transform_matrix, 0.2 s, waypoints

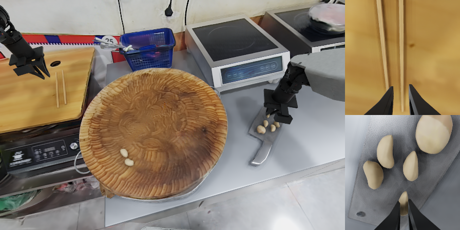R 592 -339 31, 0 0 -100, 20 98 0, 9. L 641 544 176, 0 0 -100, -50 87 0, 18. Camera 198 -15 555, 57 9 -81, 7 -100 -6
right matrix: -0.979 0.204 -0.001 0.592 0.204 0.979 0.003 -0.339 0.001 0.003 -1.000 0.031; gripper: 0.009
left matrix: -0.867 -0.498 -0.005 0.641 -0.498 0.867 0.001 0.544 0.004 0.003 -1.000 0.176; gripper: 0.018

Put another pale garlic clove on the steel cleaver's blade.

right matrix: -0.980 0.197 0.001 0.592 0.197 0.980 0.002 -0.336 0.000 0.002 -1.000 0.027; gripper: 0.026
left matrix: -0.865 -0.501 0.001 0.641 -0.501 0.865 0.000 0.544 -0.001 0.000 -1.000 0.175
